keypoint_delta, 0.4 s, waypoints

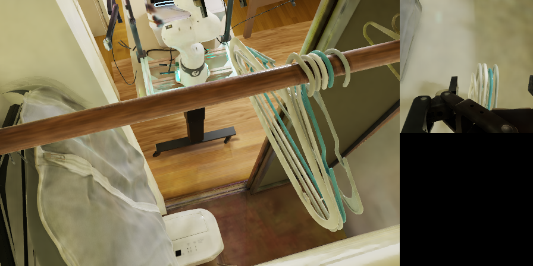R 55 489 520, 24 69 -68, 94 0 34, 83. Camera 1394, 0 91 42, 100 0 0

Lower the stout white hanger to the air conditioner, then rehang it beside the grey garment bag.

R512487422546500516454500483
